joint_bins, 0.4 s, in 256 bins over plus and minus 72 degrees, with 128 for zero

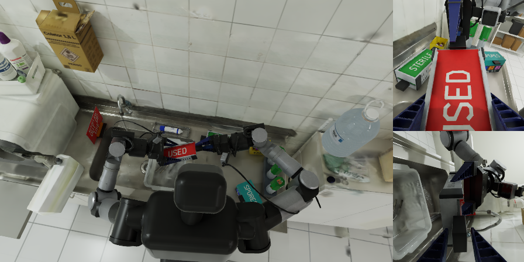R joints -55 -69 45 -103 -151 54 113, 342 -10 224, -16 96 -24, 19 27 94, 33. L joints -20 41 10 -116 111 82 127, 318 79 199, 6 -97 -25, -97 -12 23, 80. Camera -109 -14 1239, 47 1 -88, 5 -100 1

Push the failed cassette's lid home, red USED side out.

130 124 125 132 124 136 125 84 128 128 128 128 128 128 128 148
